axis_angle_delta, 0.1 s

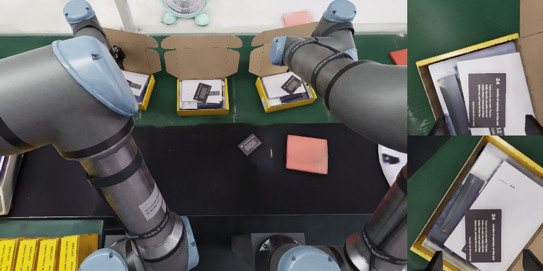R 638 -365 99, 0 0 -100, 68 73 0, 88. L 644 338 95, -1 0 -100, 89 -46 -1, 88. Camera 105 10 903, 35 -1 -94, -1 -100 1

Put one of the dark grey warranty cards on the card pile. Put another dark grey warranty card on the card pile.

right position: 0.1 0.2 -1.6; rotation: -0.02 -0.01 1.00 0.4; gripper: 7.0
left position: 0.4 0.0 -1.5; rotation: -0.34 -0.72 -0.60 0.1; gripper: 6.6
